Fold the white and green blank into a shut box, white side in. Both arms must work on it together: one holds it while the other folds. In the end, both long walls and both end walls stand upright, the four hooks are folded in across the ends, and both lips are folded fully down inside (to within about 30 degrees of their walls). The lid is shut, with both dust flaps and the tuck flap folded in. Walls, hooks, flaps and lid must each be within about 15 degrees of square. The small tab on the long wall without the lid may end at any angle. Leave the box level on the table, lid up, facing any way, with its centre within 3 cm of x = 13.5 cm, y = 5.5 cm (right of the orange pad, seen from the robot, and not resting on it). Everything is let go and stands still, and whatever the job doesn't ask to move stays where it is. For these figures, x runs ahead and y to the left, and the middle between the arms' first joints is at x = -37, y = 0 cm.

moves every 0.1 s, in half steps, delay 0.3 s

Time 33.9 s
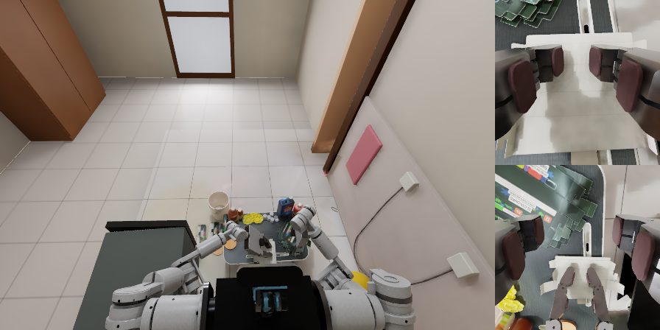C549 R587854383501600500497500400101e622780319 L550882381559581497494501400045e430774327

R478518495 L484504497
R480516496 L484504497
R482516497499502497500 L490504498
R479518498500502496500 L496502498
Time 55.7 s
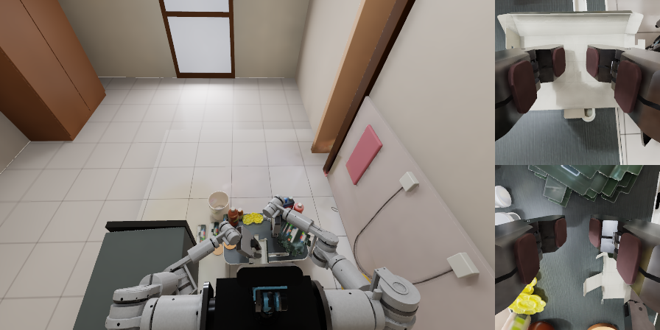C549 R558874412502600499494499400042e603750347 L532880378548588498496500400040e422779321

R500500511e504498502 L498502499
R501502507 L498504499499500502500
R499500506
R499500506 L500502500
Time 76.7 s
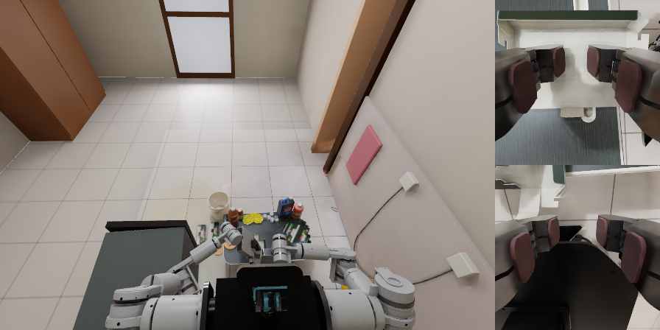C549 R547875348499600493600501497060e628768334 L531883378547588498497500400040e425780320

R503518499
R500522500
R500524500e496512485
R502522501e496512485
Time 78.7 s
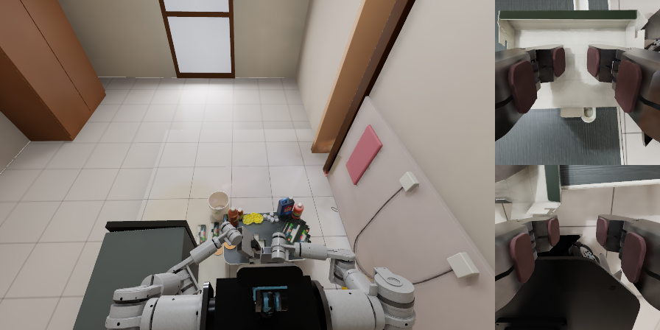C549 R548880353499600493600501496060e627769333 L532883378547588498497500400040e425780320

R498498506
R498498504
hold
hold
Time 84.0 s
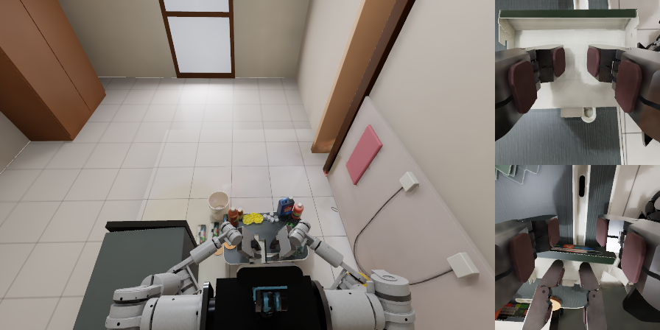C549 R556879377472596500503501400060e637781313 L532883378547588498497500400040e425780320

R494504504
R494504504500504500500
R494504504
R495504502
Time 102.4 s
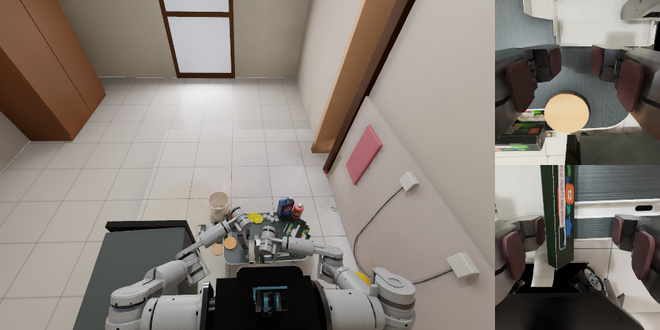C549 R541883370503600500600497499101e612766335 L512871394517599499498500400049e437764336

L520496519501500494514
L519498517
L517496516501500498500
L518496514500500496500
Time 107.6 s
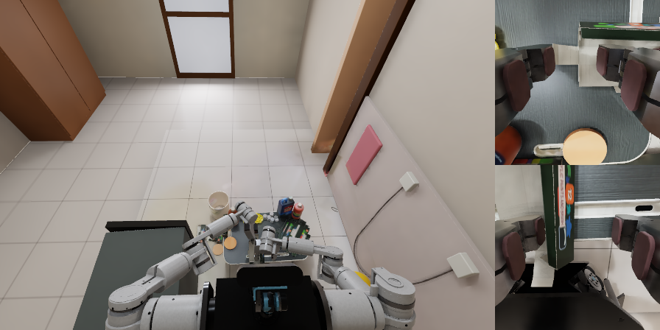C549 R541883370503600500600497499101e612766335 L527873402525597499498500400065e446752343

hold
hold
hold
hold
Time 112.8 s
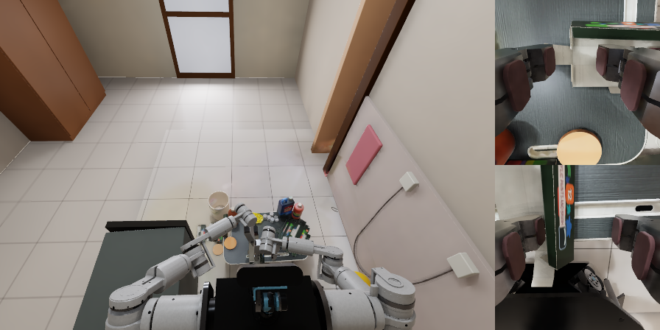C549 R541883370503600500600497499101e612766335 L526874399524597499498500400066e444755341

L500500504
L500500504
L500500504
L500500504
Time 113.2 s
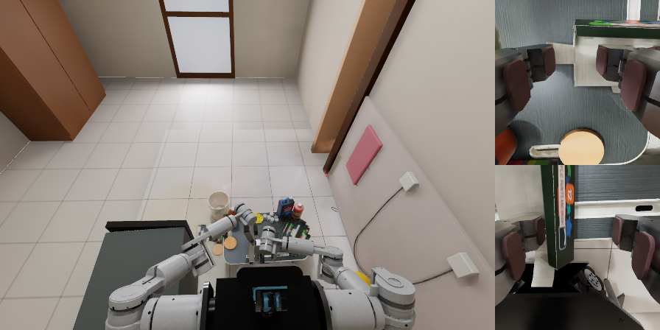C549 R541883370503600500600497499101e612766335 L526874400524597499498500400066e444754342

L502498505
L500498504
L499500506
L500500504
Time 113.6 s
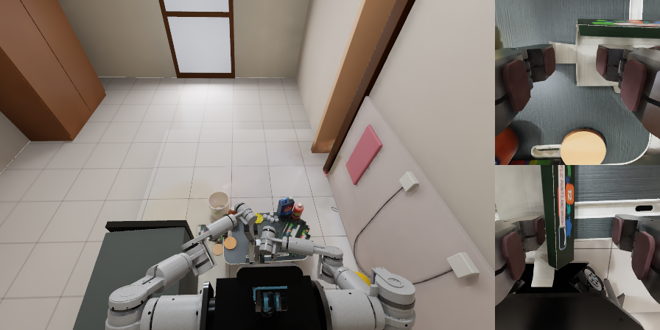C549 R541883370503600500600497499101e612766335 L526874401524597499498500400066e445753342

hold
hold
hold
hold
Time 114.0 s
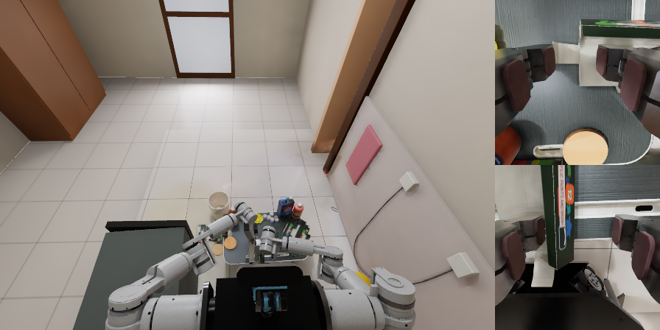C549 R541883370503600500600497499101e612766335 L526874402524597499498500400066e446752343

L505504504
L509506510
L508502508
L506504502
L502508501
L499506497
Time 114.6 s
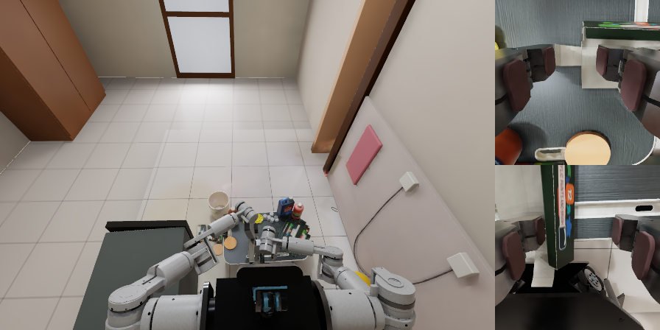C549 R541883370503600500600497499101e612766335 L528875403525597499498500400066e448750343

L498502495
L499500493
L497500492
L499502493
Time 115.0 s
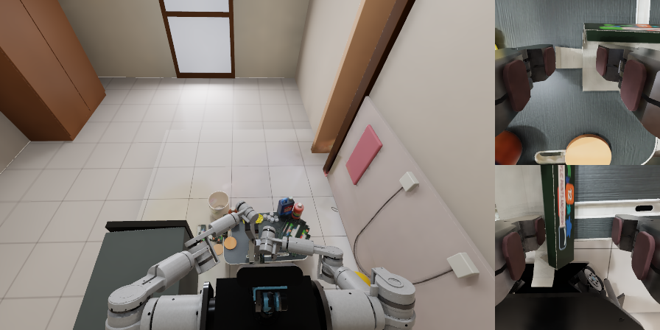C549 R541883370503600500600497499101e612766335 L529875403525597500498500400066e449749343

L499502491
L499502491
L500502496
L500502496
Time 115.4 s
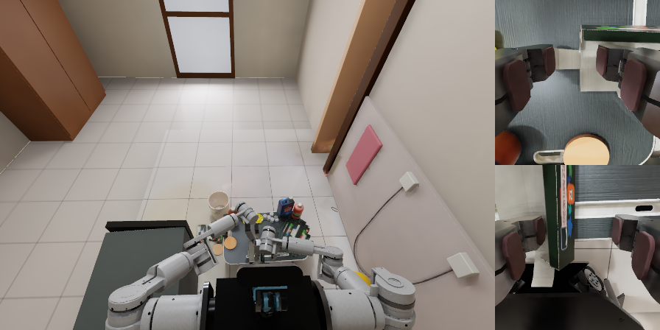C549 R541883370503600500600497499101e612766335 L529875402525597499498500400066e447751343

L498502495
L500502496
L501502494
L501502494
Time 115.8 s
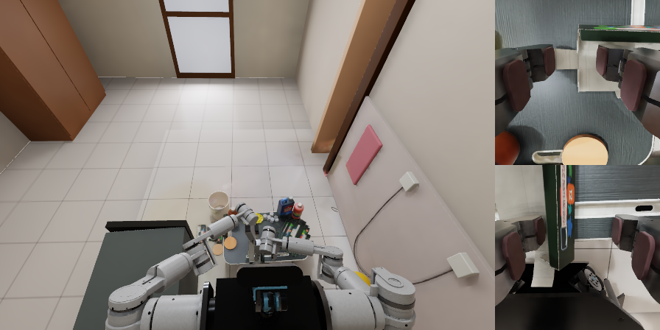C549 R541883370503600500600497499101e612766335 L528875401525597500498500400066e446753342

L500502496
L500502496
L499502497
L500502496
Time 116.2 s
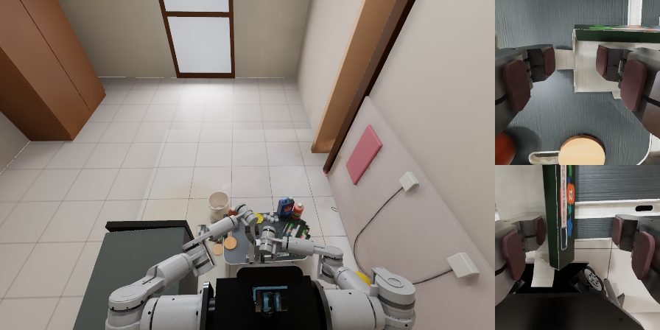C549 R541883370503600500600497499101e612766335 L529875400525597500498500400066e446754342

L502502496
L502502496
L501502498
L499504497e504510491
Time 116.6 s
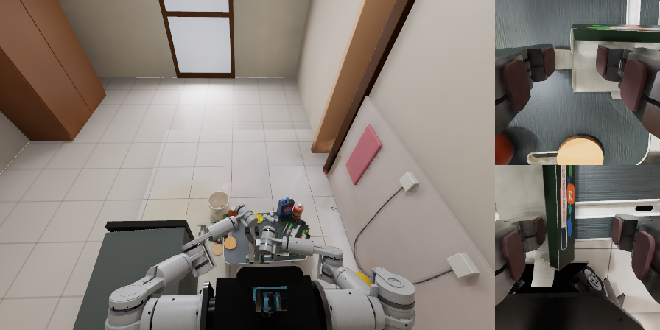C549 R541883370503600500600497499101e612766335 L529876399525597500498500400066e445754341

L500504496e504510491
L502502494
hold
hold
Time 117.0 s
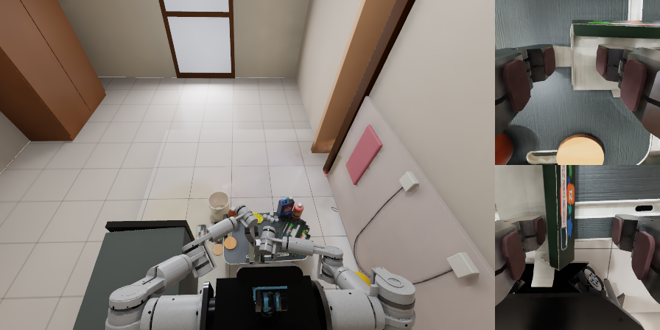C549 R541883370503600500600497499101e612766335 L527877399524597500498500400066e445756341

hold
hold
L500502496
L501502494
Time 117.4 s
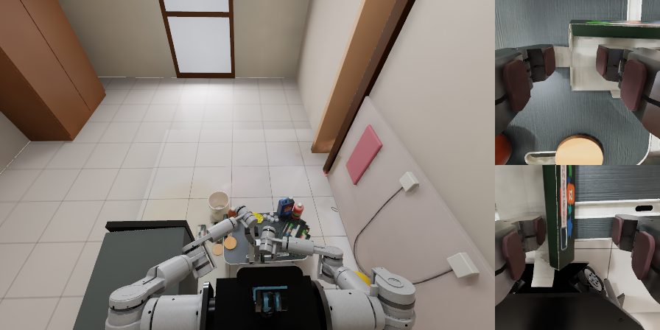C549 R541883370503600500600497499101e612766335 L528877398525597500498500400066e445756340

L500502496
hold
L498490514
L499480528
L497490523
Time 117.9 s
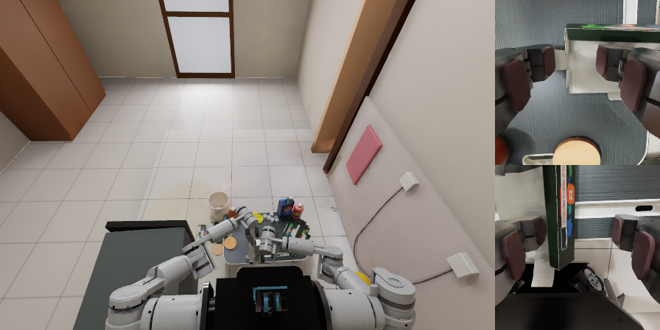C549 R541883370503600500600497499101e612766335 L529877397525597499498500400066e445756340

L502498512
L499502506
L500502504
L500502504
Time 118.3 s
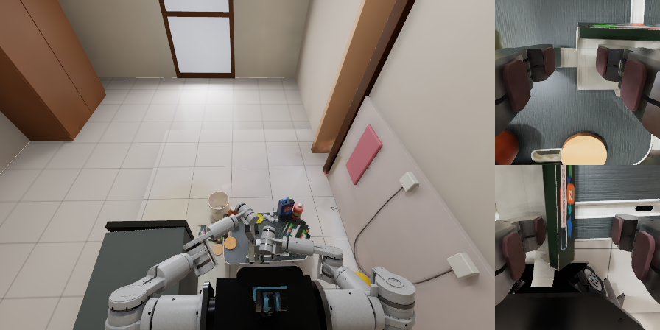C549 R541883370503600500600497499101e612766335 L528875401525597500498500400066e447753342

L502502505
L502502505
L500502504
L500502504
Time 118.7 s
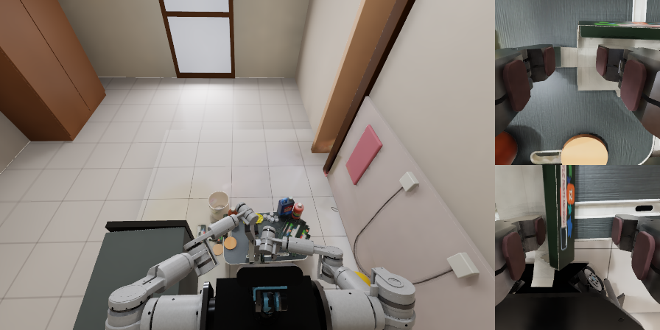C549 R541883370503600500600497499101e612766335 L528876401525597499498500400066e448751342

L500502504
L499502506
L499502506
L499500506
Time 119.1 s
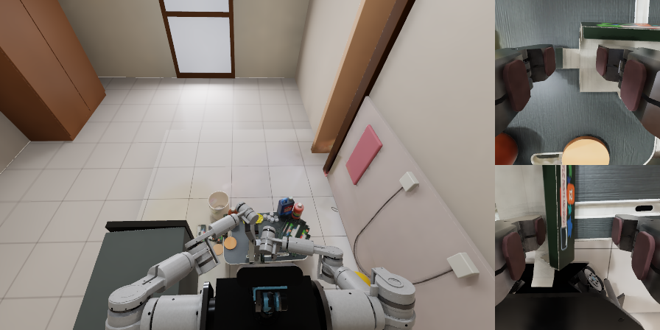C549 R541883370503600500600497499101e612766335 L528877402525597499498499400066e449749343

L499502506
L498502506
L497500503
hold
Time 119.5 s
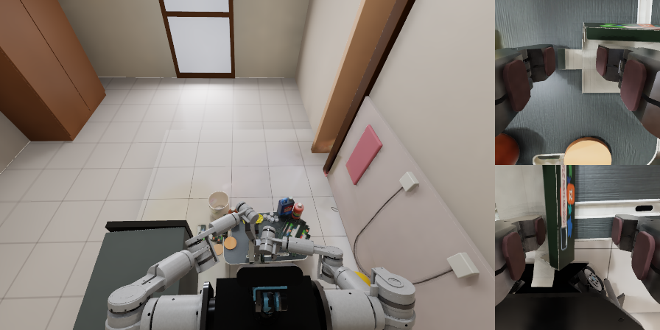C549 R541883370503600500600497499101e612766335 L529877403525597499498499400066e450747345

hold
hold
L501504503
L501508503
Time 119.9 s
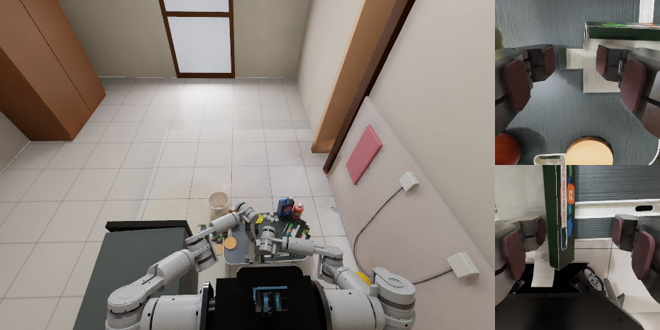C549 R541883370503600500600497499101e612766335 L528877403525597499498500400066e450745346

L499508502
L498508504
L498508504
L498508504
L499506502
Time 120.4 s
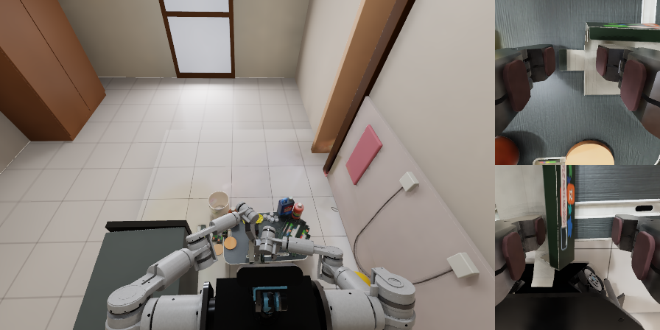C549 R541883370503600500600497499101e612766335 L529879404525597499499500400066e451743346

L499504502
L499506502
L499506502
L502504501
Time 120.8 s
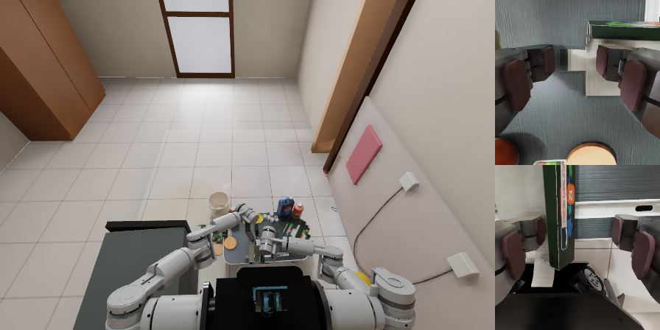C549 R541883370503600500600497499101e612766335 L529880404525597500499500400066e452741347

L503504499
L503504499
L501506498
L502506501
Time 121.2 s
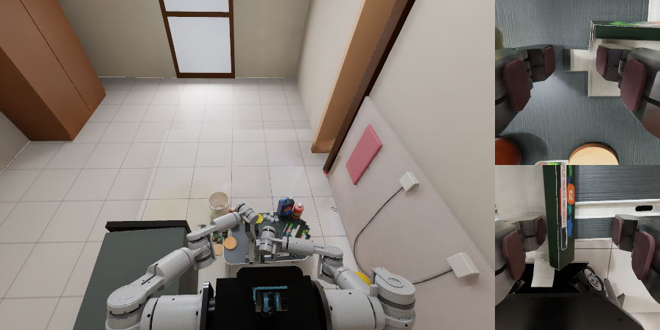C549 R541883370503600500600497499101e612766335 L529880405526597501499501400066e452741347

L503506499
L501506498
L503506499
L502504501
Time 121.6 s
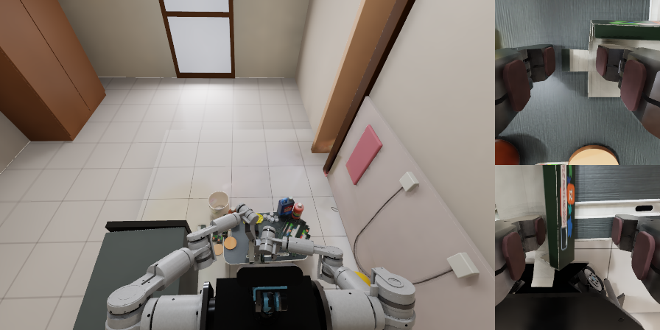C549 R541883370503600500600497499101e612766335 L529881405526597501498501400066e452742347

hold
hold
hold
L501500498500500500500
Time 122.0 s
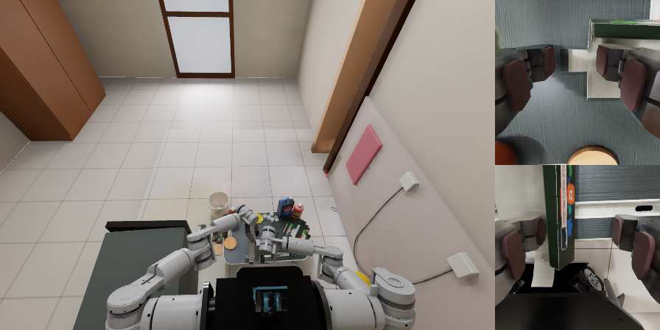C549 R541883370503600500600497499101e612766335 L529882404526597501499501400066e452743346

L500500496
L500500496
L500502496
L500500496e495526487
L500500496e496530483
L504502491
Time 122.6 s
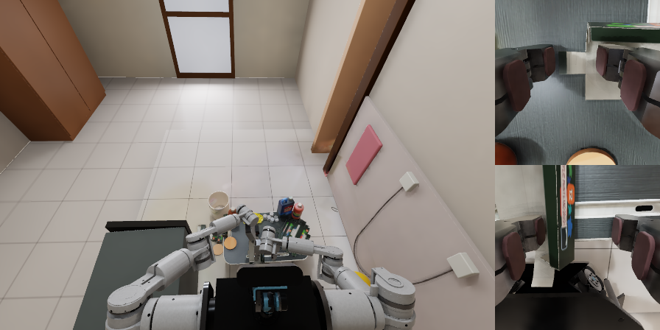C549 R541883370503600500600497499101e612766335 L530882403526597501498502400066e450745346

L502500494
L500500496
L500500496e500522485
L500500500
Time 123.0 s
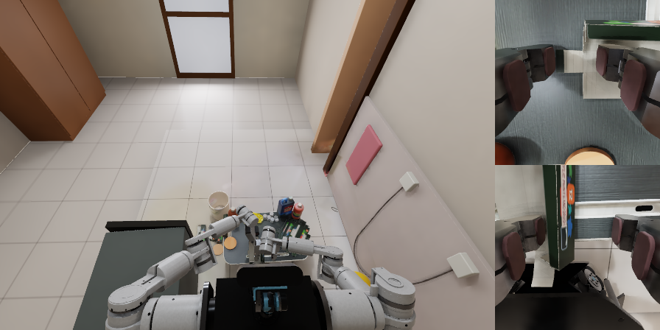C549 R541883370503600500600497499101e612766335 L530882402526597501498502400066e449749344

L500500500
L497498501
hold
hold
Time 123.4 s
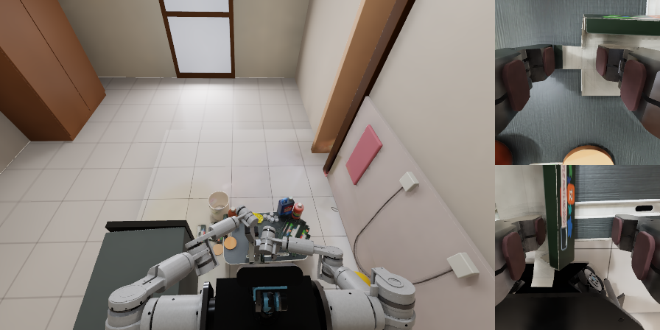C549 R541883370503600500600497499101e612766335 L529882402525597501499502400066e449751342

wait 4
L501500498
L500500496
L495496496499500502500
L493490495497500503500
